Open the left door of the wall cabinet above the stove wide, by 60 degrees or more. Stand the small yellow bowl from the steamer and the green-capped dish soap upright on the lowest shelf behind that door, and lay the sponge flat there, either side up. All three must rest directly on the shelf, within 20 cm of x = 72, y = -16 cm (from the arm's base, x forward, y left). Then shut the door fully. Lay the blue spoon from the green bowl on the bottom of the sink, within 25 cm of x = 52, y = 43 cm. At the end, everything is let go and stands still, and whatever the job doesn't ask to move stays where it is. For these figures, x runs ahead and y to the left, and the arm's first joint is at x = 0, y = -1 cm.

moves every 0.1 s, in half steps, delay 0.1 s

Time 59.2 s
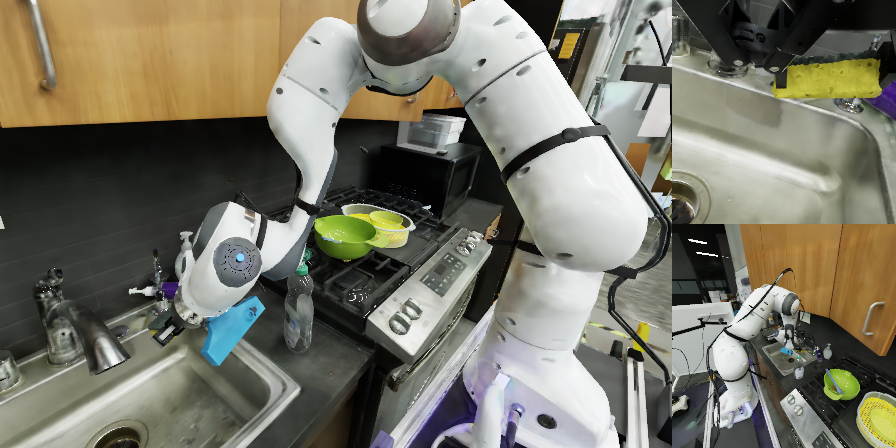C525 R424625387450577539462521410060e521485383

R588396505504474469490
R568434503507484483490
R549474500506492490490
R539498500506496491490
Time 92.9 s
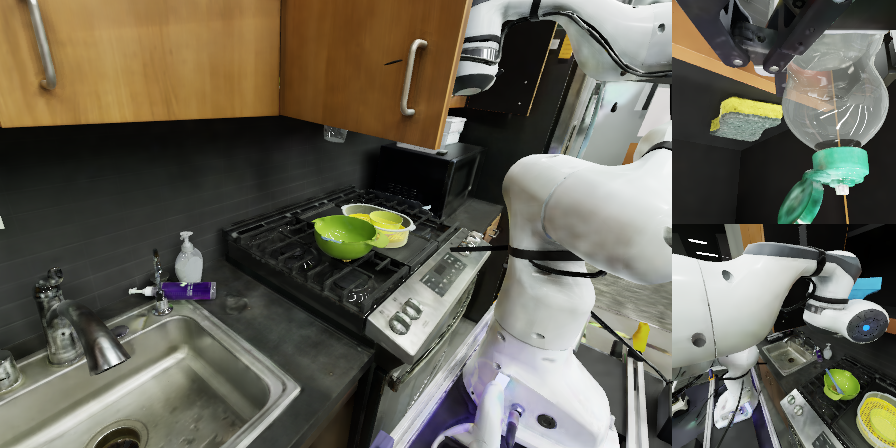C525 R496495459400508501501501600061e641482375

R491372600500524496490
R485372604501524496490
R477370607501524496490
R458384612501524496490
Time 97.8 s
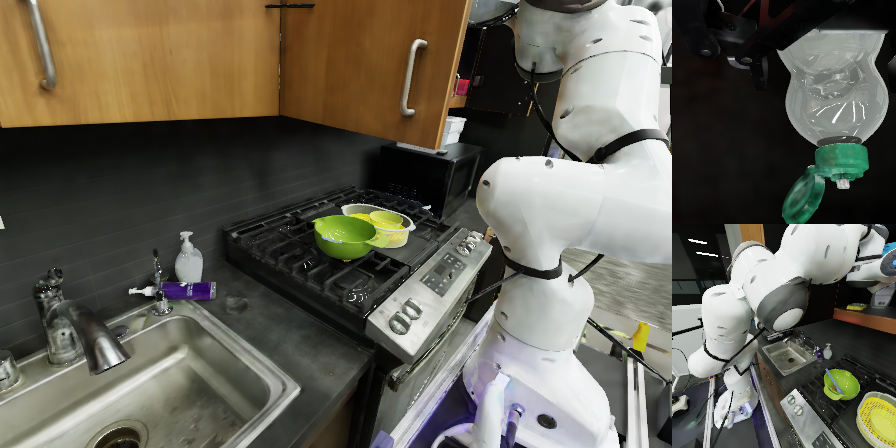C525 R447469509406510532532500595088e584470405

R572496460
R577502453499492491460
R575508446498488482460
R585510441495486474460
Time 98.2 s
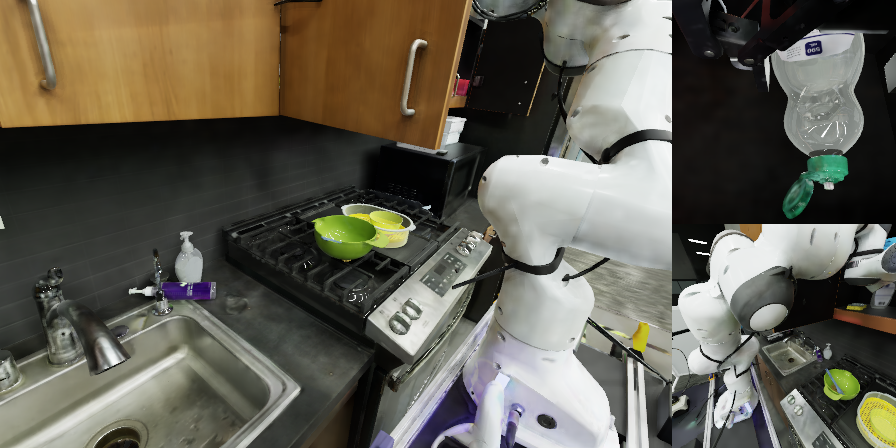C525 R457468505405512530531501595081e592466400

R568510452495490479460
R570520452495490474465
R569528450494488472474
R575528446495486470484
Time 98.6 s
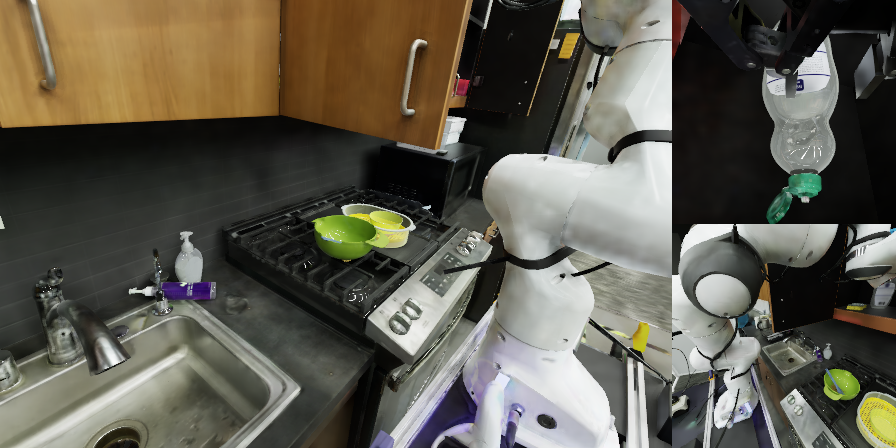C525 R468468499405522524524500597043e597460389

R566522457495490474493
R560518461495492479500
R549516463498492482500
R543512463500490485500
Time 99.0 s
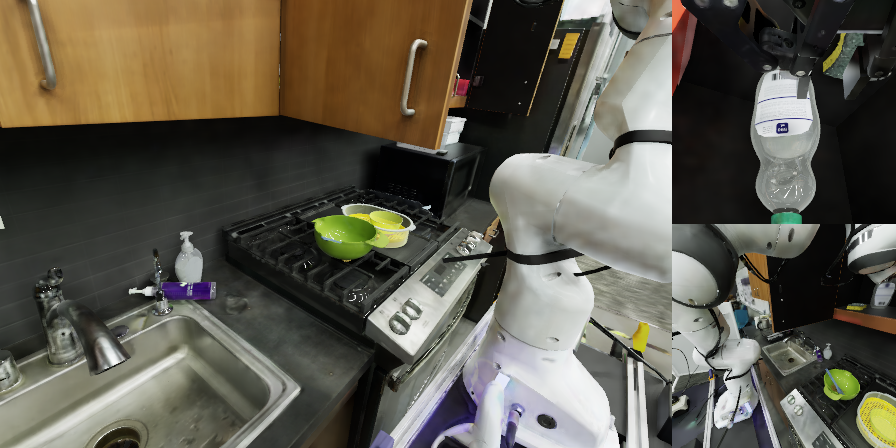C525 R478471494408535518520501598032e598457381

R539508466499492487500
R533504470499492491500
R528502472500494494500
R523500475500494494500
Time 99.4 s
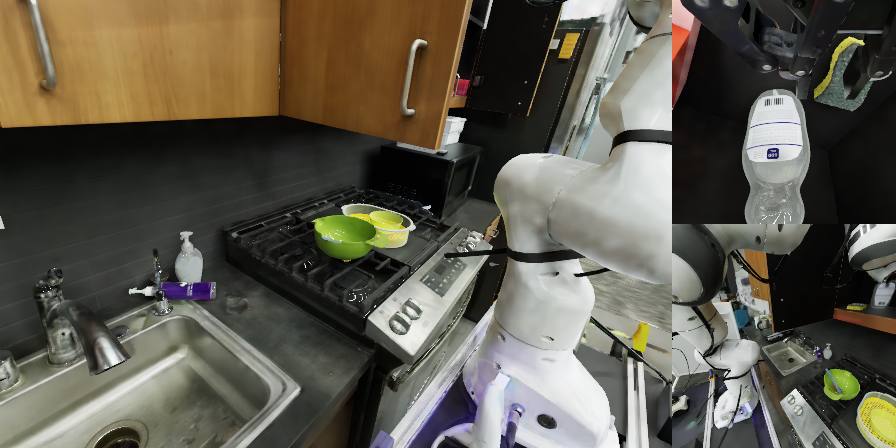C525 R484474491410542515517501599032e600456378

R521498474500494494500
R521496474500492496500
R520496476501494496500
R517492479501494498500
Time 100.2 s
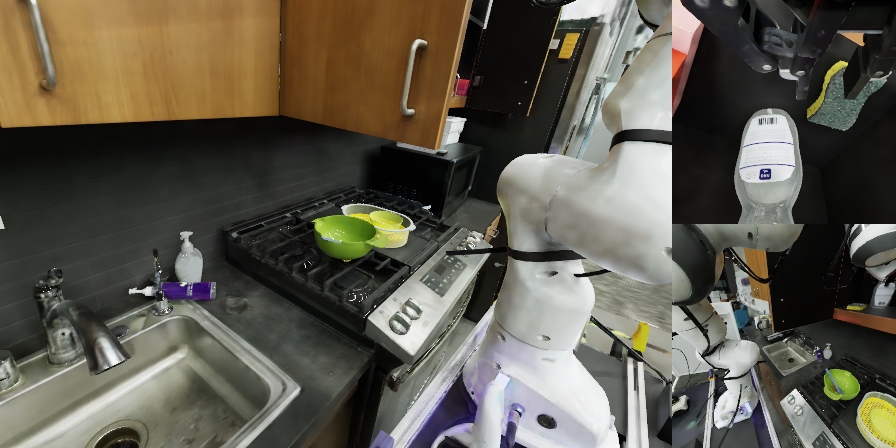C525 R488475489412546513515501599032e601456376

R504488484
R503488486
R503492488
R503496493
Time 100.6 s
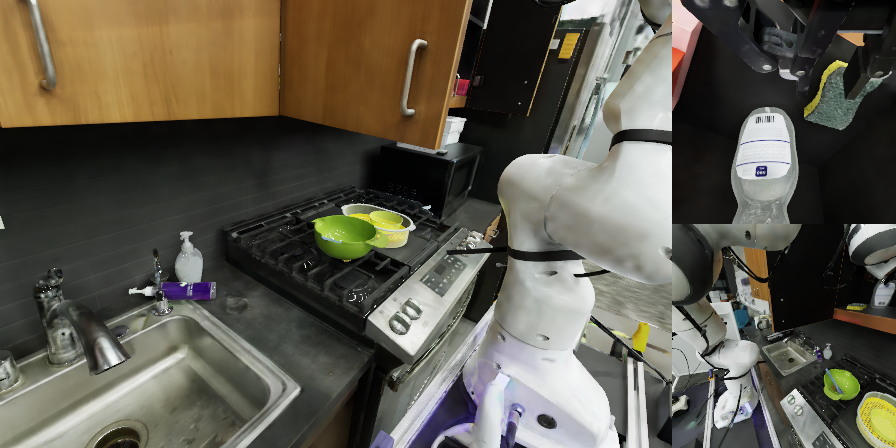C525 R488474488412546512514500599032e601456375

R502500494
hold
hold
hold
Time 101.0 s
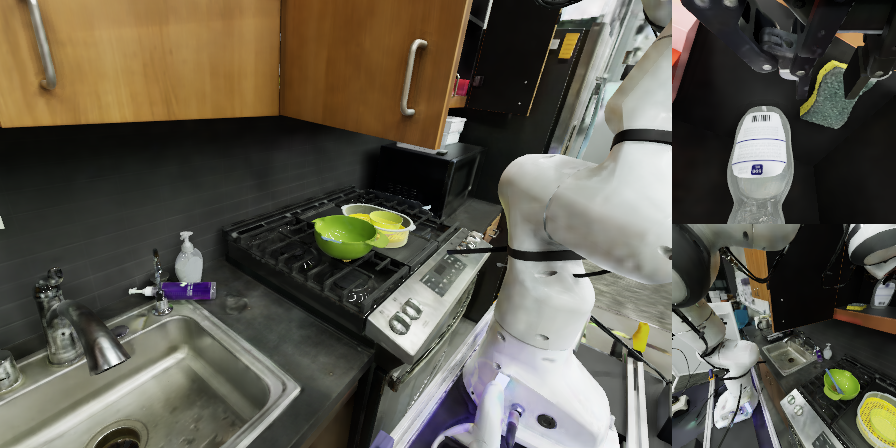C525 R488474487412546511513501599032e603456375

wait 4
R499500504
R499500504
R500502504503500499500e496498500
R503506503506498496500e499500502
R509512504509494493500e505504504
R516522504513490488500e512508509
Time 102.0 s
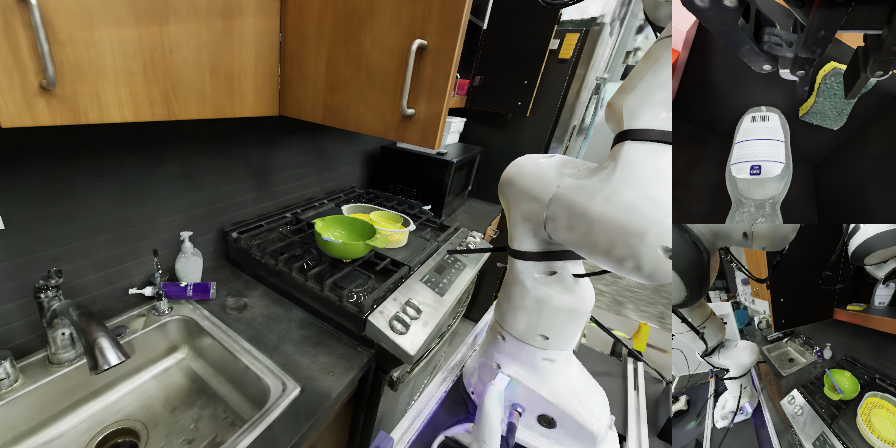C525 R488474487412546511512500599032e603456375

R525530503516486487500e522512515
R532540502519480484500e531518521
R539548500522476483500e540524529
R542558502523470479500e548532536
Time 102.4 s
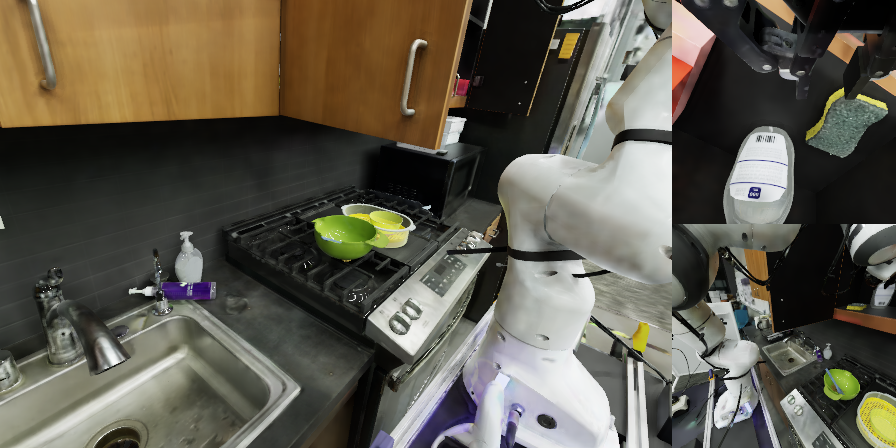C525 R492479488417554512507489599032e605457376

R547570501526466478500e552538542
R548582504527464476500e554544549
R551594507527460474500e554548554
R554606510527458470500e554554560
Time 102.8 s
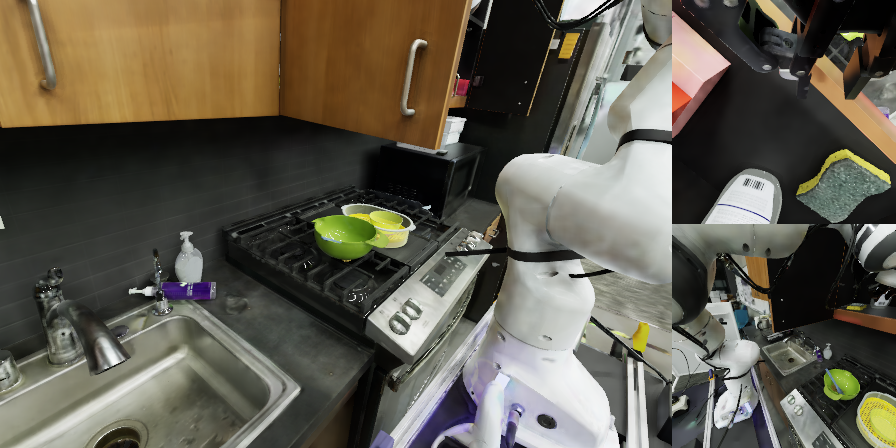C525 R501491489425566510491475596032e610461380

R554618515528454468500e552560564
R555628518526452467500e550566569
R556638522525450465500e547572572
R554648526525448465500e542576574
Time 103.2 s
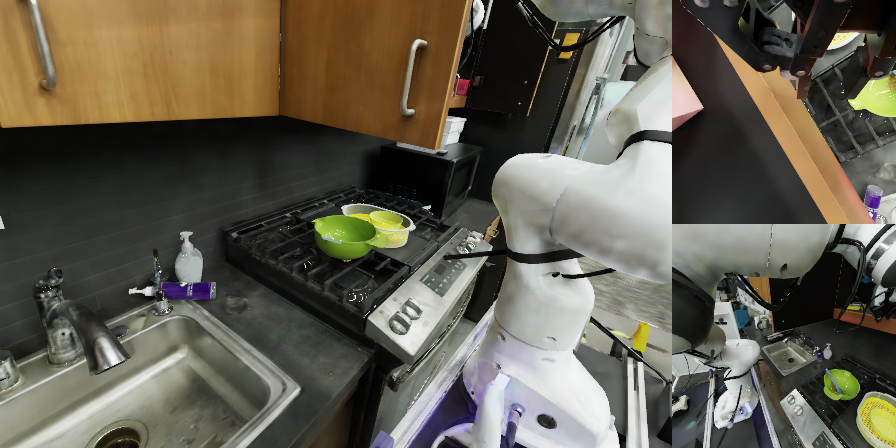C525 R512510493440580508465465587032e616467387

R554654528523446464500e536580577
R550660531521446463500e531584579
R548662532520446461500e525588579
R543664534518444460500e519590578
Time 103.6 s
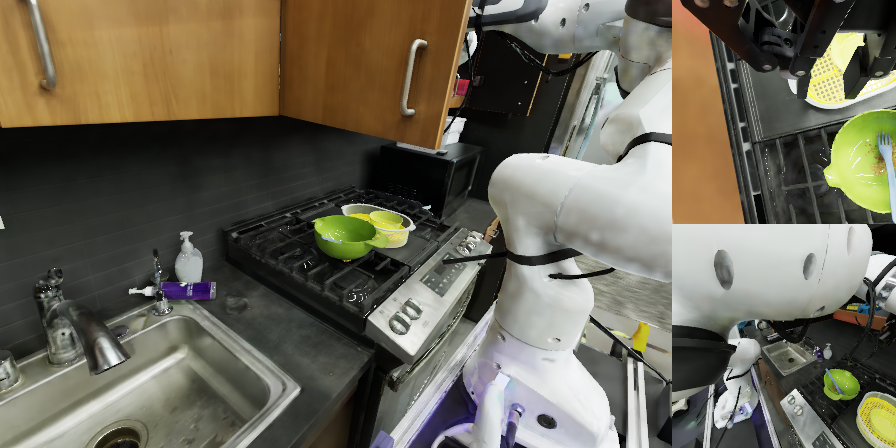C525 R522530497457590507440466573032e621475394

R538662534518444460500e512592578
R534660535515444461500e506592573
R530656533514446460500e501592569
R526650532513448462500e495590567
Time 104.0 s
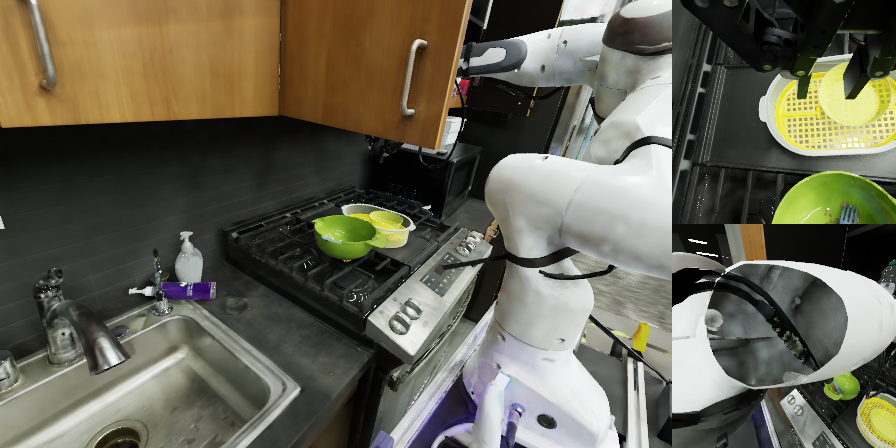C525 R533558502482598510414479547032e623487405

R520642531511450461500e491588561
R516632530510452463500e486584557
R511620528509454465500e484580552
R507608526509456467500e482574547
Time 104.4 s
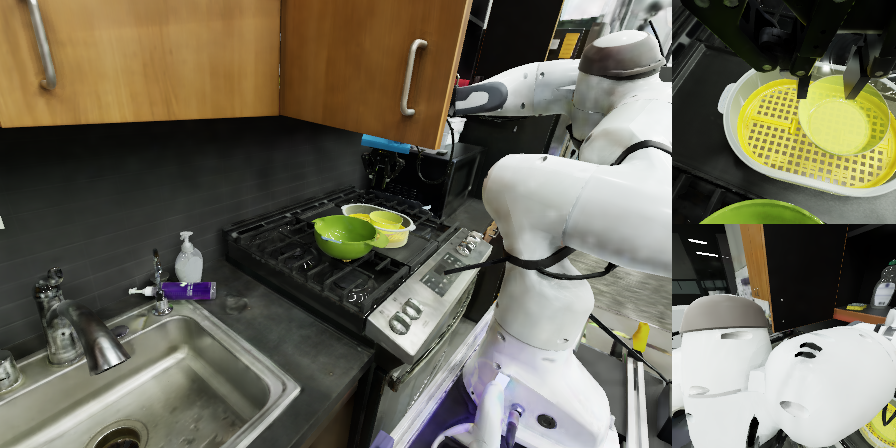C525 R538579507501599516403497525032e623498413

R502598522505460470500e480568539
R499586519505464472500e480560535
R498572516503470475500e479552531
R496558516504474480500e482544525
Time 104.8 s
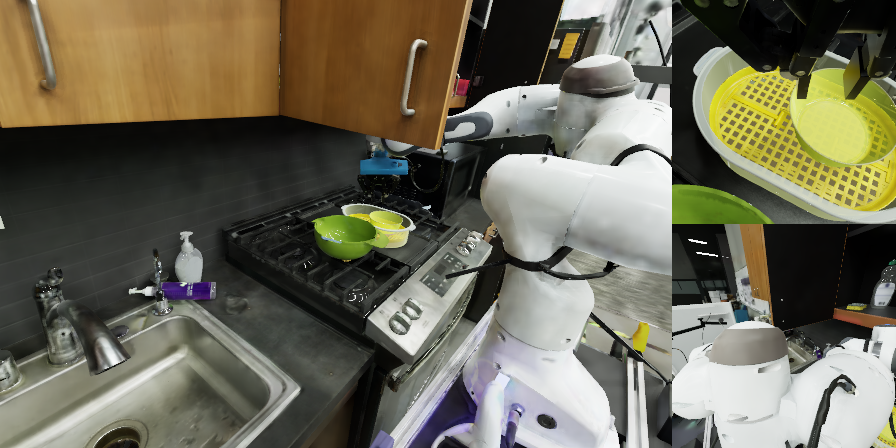C525 R540594510513597522401512507032e621507418

R495544513502480484500e484534519
R496530511500484489500e486524514
R497518507498490493500e489516511
R497510507498492495500
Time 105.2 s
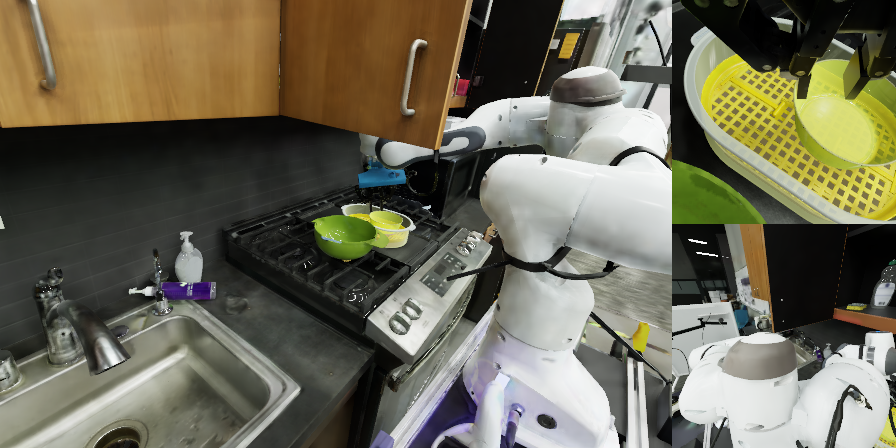C525 R540600511518595526402519499032e619511420

R497506507497494497500
R498506506497496497500
R496506505
R495506507
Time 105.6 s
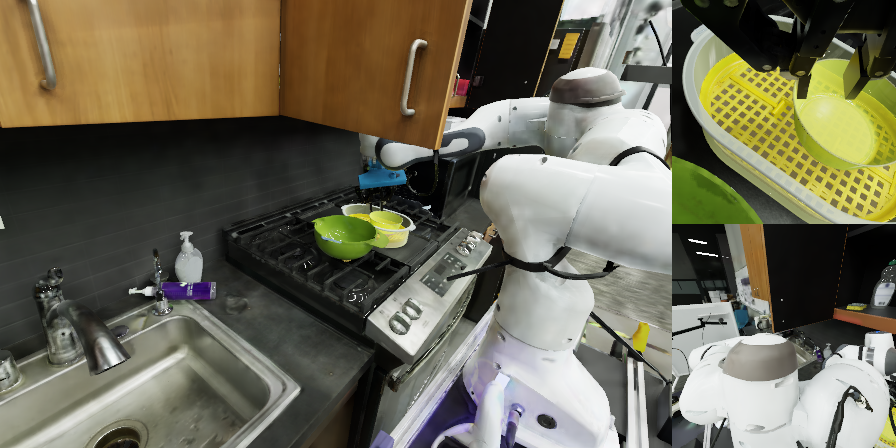C525 R540600511518595526402520497032e619512420

R495506507
R496506505
R499504504
hold
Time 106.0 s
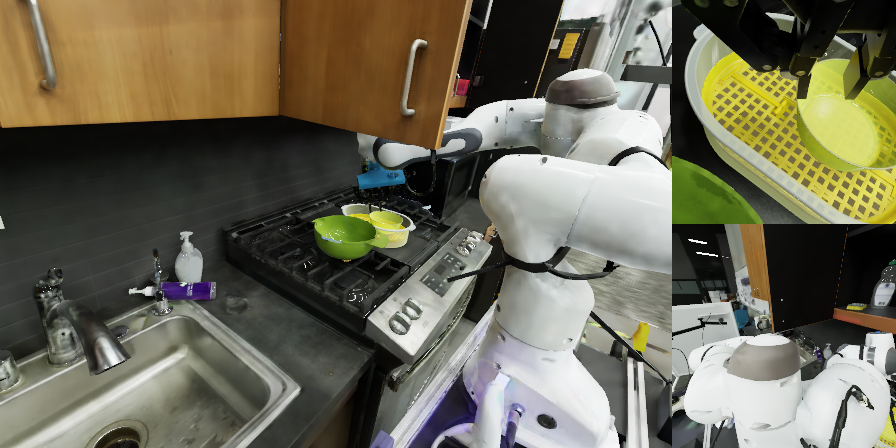C525 R539601511519595525402521496032e618513421

hold
hold
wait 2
R495514502511502500500
R487530506519504501500
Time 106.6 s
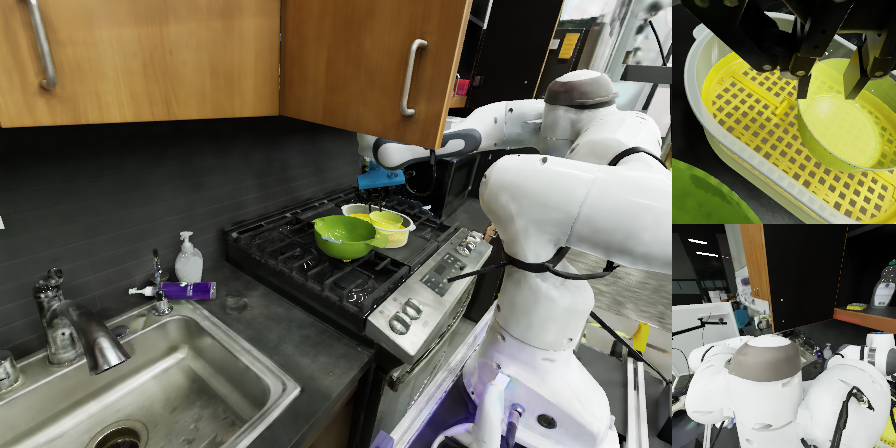C525 R540601512519595526402521496032e618513421

R483550510525506501500
R479562511528508505500
R481556510523506507500
R487546506517506507500
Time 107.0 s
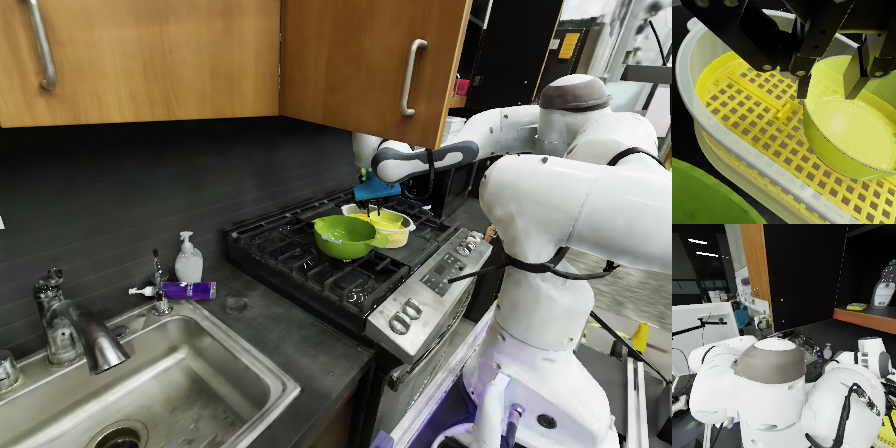C525 R539606515522591536403524499032e617515422

R496540500510506508500
R493524502507504509500
R489510500507502509500
R488502502505502509500
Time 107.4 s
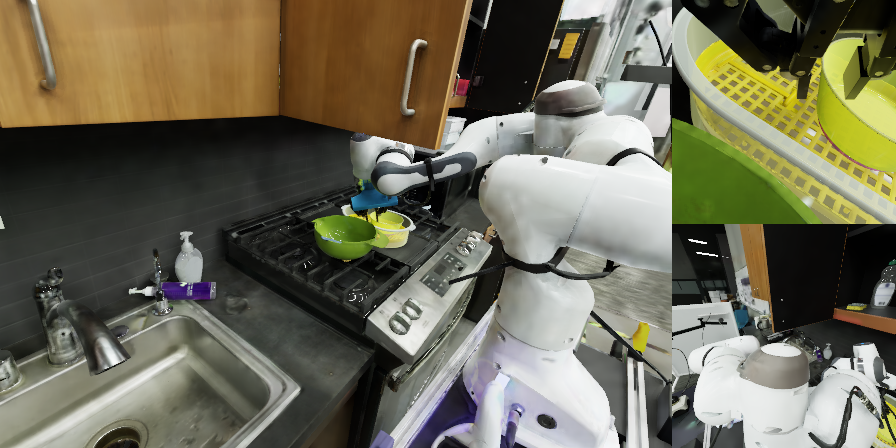C525 R539612516523589539403524502032e617517423

R489502500505502509500
R490502498503504508500
R490502498503504508500
R490504498503502508500
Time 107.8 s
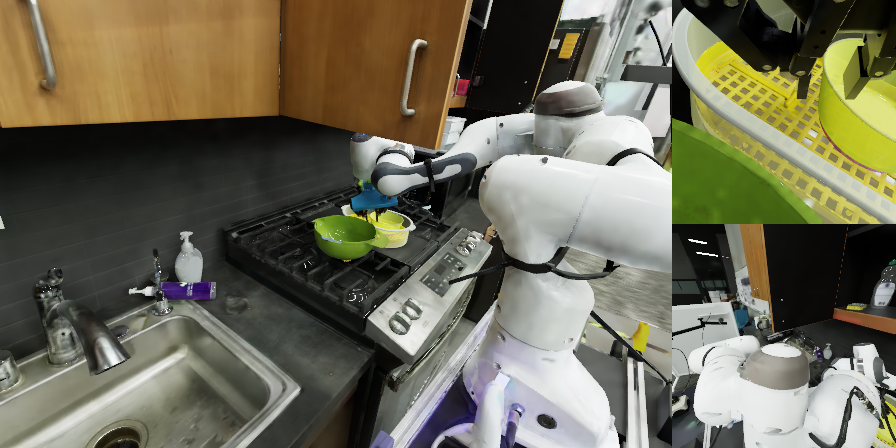C525 R539612516522589540403524502032e617518423

R492502499504502506468
R496502499503502503468
R499500497502500501470
R501498496502500501480
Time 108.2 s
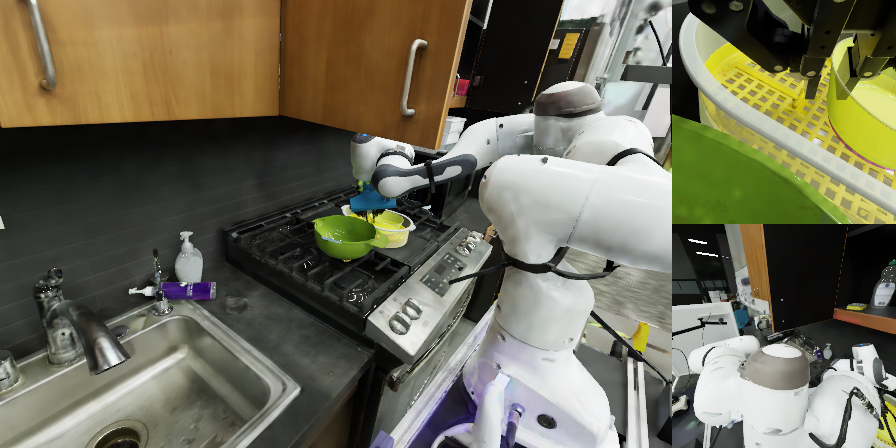C525 R537613516520589541402521503015e617518423

R503496499500500500489
R504496500500500500495
R505496498500500500495
R505496498500500500495
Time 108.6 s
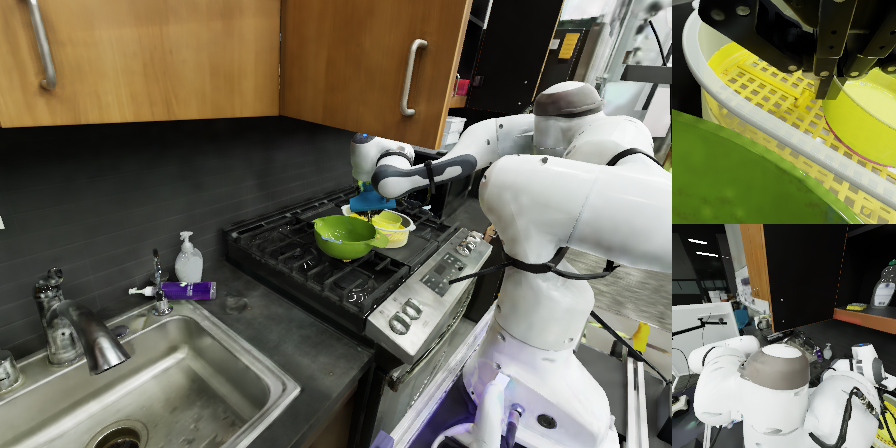C525 R537613516520589541402520504005e617518423

R505496498
R504496500
R503496499
hold
R499450497
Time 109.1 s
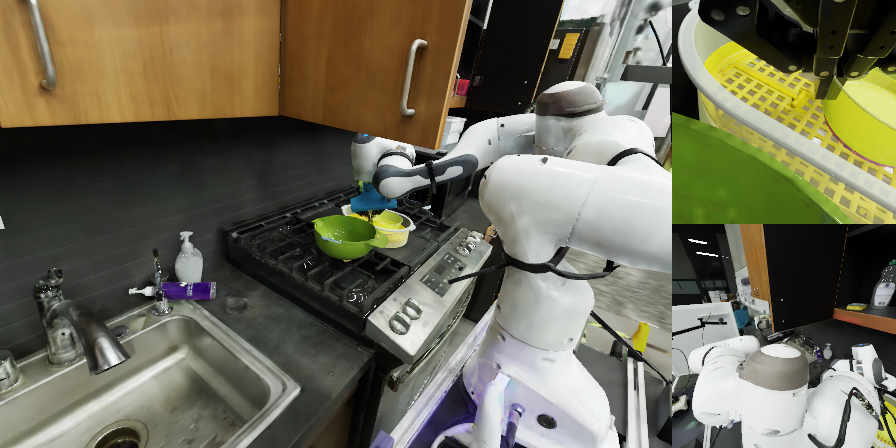C525 R538613516520589541402520504004e617517422

R499404497
R493364480
R493344463
R500386461497498492495
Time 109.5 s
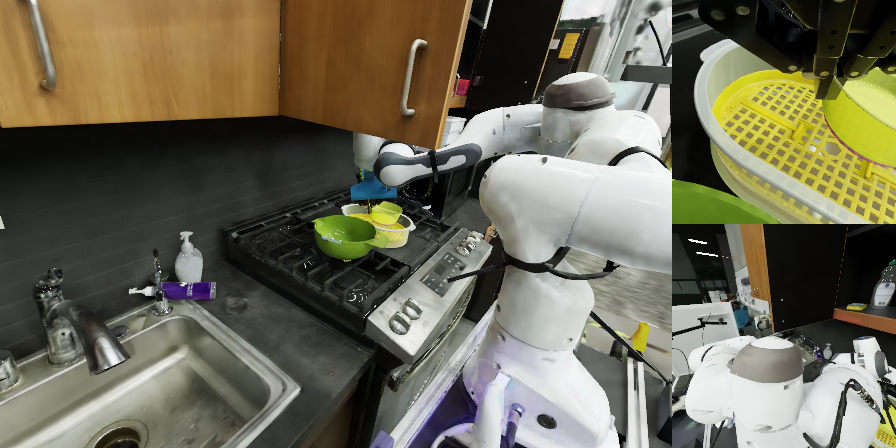C525 R536604517518589543402517505004e618514421

R506436468495498490495
R513482479493498491495
R512504485492498493495
R511508489491500496495
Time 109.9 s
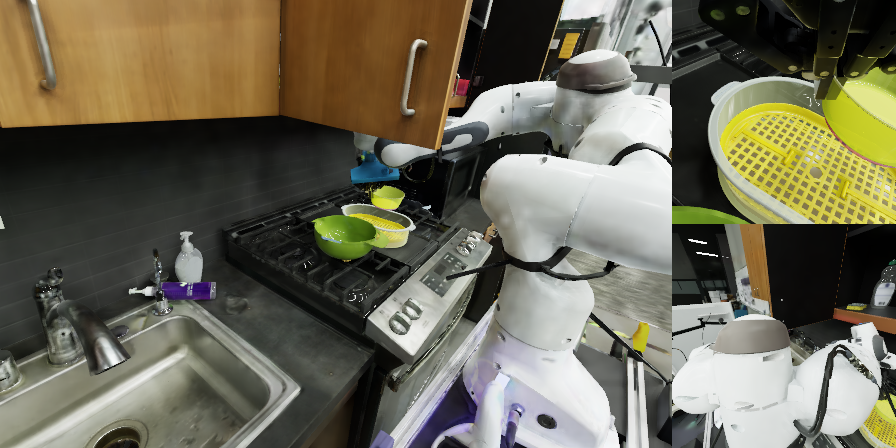C525 R535589513519588544402519504004e619504418

R510506491493500497495
R505504493493498497495
R501502496
hold
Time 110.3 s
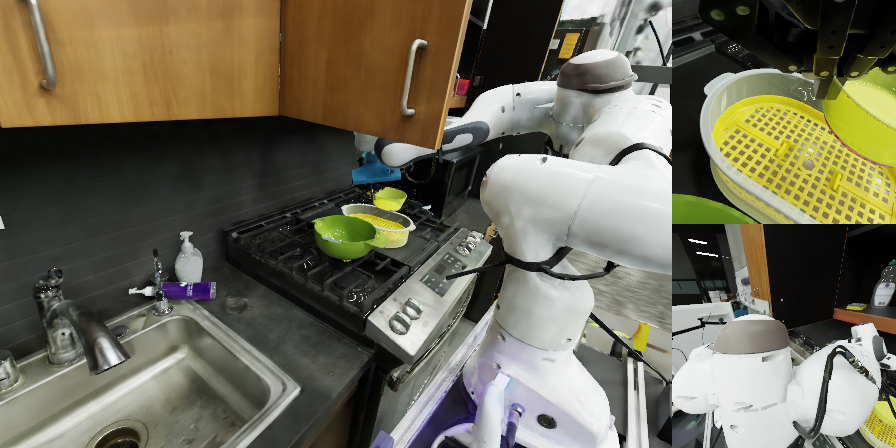C525 R536590512521588542402521504004e619505418

R496498500
R495498502
R496500505
R499500504
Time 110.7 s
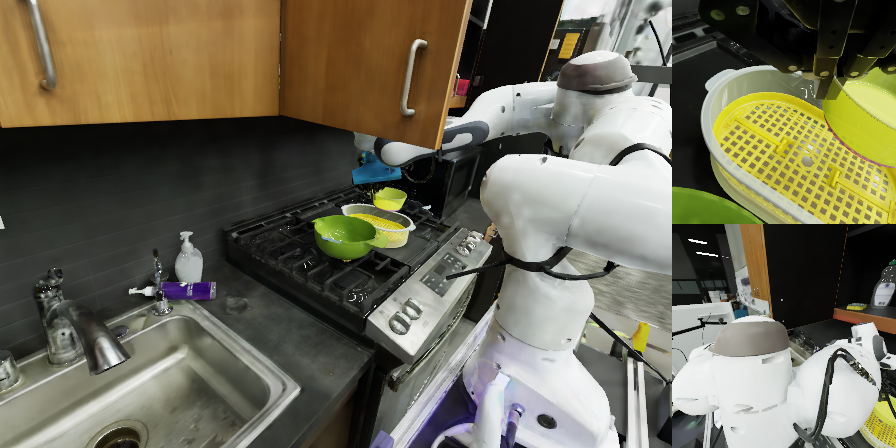C525 R536590511521589541402521503004e619505418

hold
hold
hold
hold
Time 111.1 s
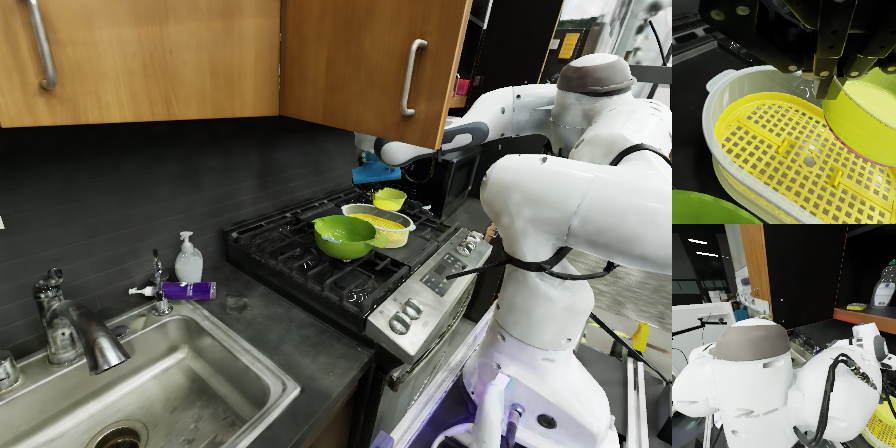C525 R536590512520589541402521503004e620506418

hold
R490456481502496501495
R482414463502494501495
R475378443501486498495
R477360433501478496495
R479358427502472494495
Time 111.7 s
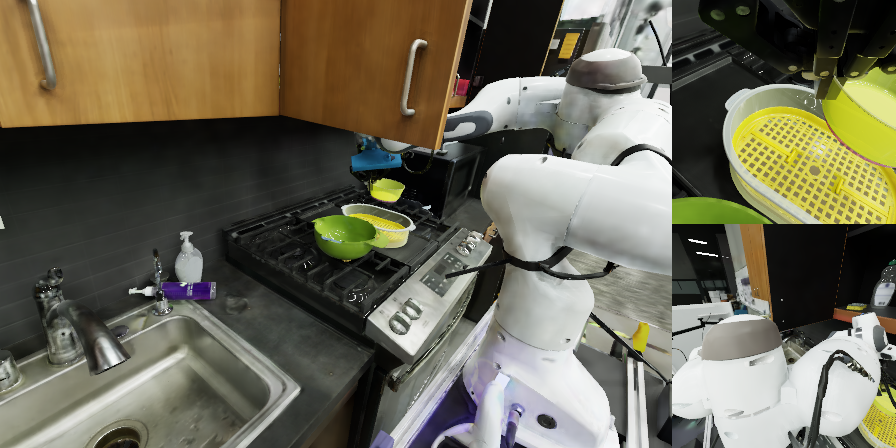C525 R532578508516590541402518499004e621503416

R482362426505468493495
R480368425504464491495
R477372427504462491495
R472376429503460493495
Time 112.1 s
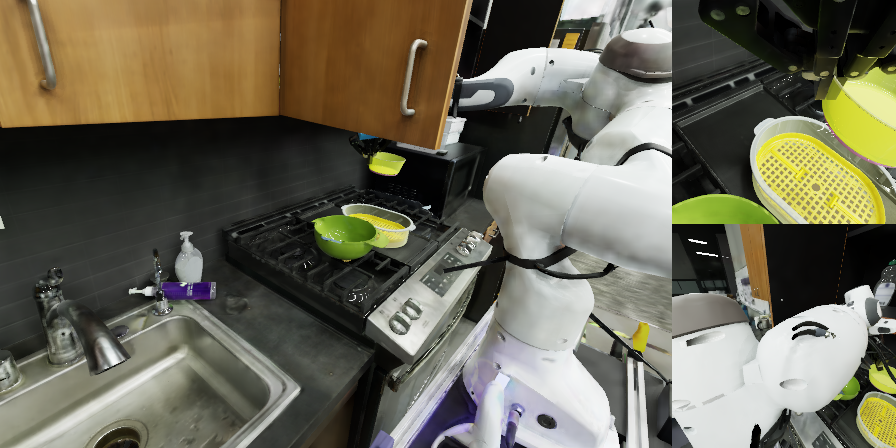C525 R527554499508590544403517482004e625496409

R467378431503458493495
R462380433503454493495
R457380436503452493495
R450382442503450493495
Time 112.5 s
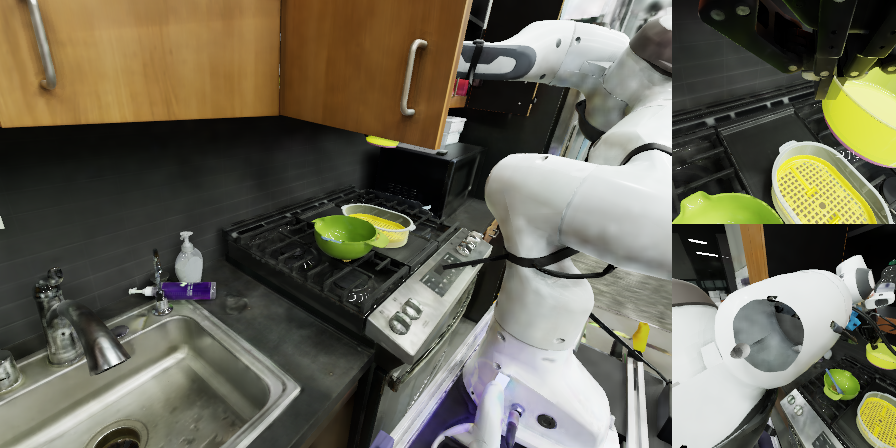C525 R521532490498589546410518461004e628492405

R443380448500448494495
R436382455500448496495
R427382462500446496495
R413386474500446496495
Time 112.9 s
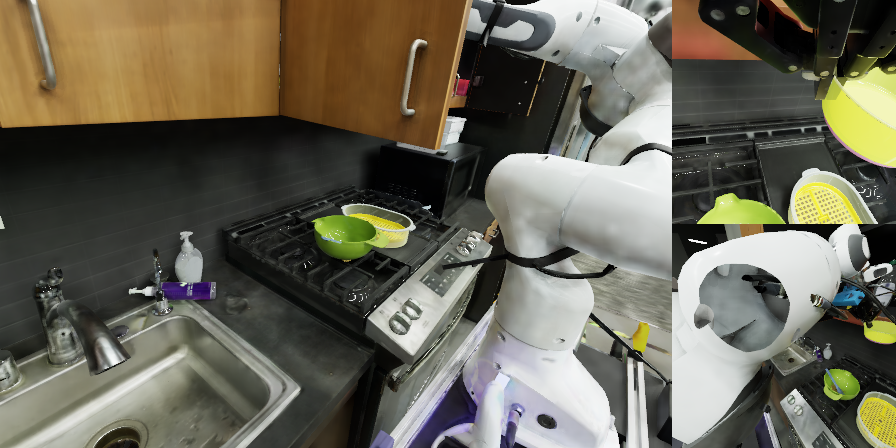C525 R515512482487588545423520439004e627489403

R403390483498444495495
R392408502498444495495
R383424518498446495495
R382464531500450494495
